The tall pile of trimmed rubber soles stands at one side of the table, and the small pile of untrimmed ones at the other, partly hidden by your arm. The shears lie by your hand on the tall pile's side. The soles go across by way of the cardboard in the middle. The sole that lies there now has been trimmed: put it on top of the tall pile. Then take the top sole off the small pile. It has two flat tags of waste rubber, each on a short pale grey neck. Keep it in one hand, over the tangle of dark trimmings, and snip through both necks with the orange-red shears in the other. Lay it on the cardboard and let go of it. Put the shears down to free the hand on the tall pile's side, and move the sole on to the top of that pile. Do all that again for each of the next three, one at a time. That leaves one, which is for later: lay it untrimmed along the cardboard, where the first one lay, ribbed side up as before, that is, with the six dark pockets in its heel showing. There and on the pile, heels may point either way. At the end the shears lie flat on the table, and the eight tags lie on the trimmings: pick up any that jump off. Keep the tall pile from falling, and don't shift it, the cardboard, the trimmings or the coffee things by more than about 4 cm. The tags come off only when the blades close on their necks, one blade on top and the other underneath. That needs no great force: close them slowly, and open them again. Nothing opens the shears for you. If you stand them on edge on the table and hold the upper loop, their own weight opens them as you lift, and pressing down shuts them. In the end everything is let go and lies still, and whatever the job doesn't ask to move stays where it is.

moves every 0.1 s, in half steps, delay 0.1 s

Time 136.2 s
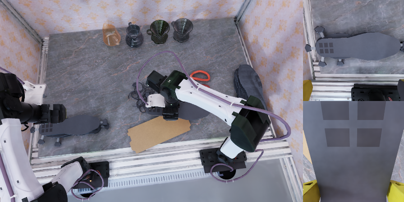C572 R519694306504600497508502600067 L403658289490597521599508508092

R568466560502534496490
R552472540502524496490
R555476538501524494490
R565480537501524494490
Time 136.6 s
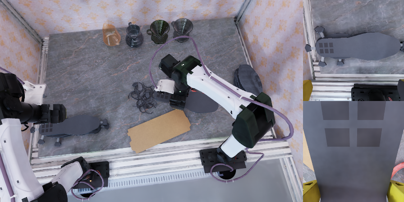C572 R527690316503600497525502597067 L403658289490597521599508508092

R575480547501530494490
R562484537501524494490
R564486530499522493490
R573490525498522491490
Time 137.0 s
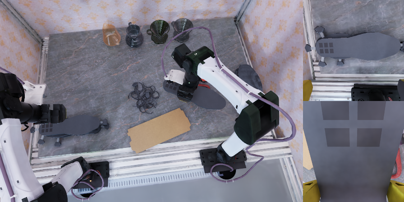C572 R536688324502600498539501592067 L403658289490597521599508508092

R587490529496526493490
R576492523496522493490
R573492522496518493490
R575492524496518493490
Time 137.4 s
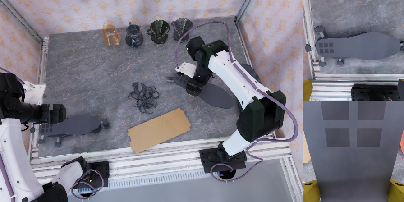C572 R547686329503600497553501585067 L403658289490597521599508508092

R584492529496522493490
R575498524496518493490
R574504517494518492490
R580508512494518492490
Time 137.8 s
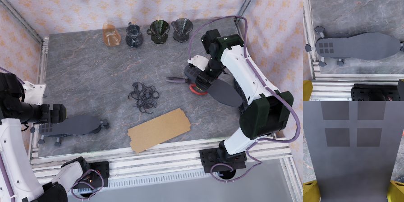C572 R557684334502600498564500577067 L403658289490597521599508508092

R591506515494522492490
R571506511494516492490
R571508504492516494490
R576510497492520494490
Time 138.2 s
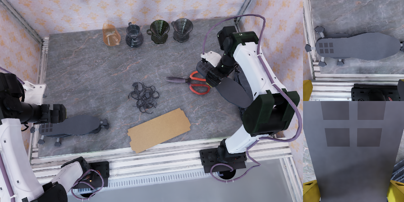C572 R568684336502600498574500567067 L403658289490597521599508508092

R589510494491526495490
R601510494491530495490
R597510492491532495490
R587510492491528495490
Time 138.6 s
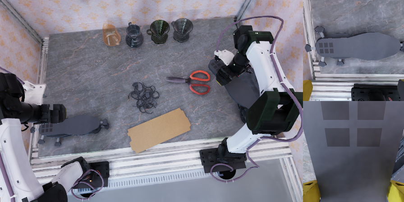C572 R582684337502600497584500554067 L403658289490597521599508508092

R586510488489532496490
R591512484489538496490
R572512484489532496490
R575514484491536495490
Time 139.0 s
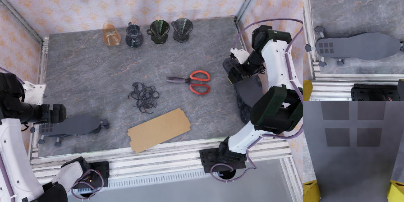C572 R596685336501600495593500538067 L403658289490597521599508508092

R578514487493540495490
R562514490493532495490
R561524496493530495490
R556534505495526497490
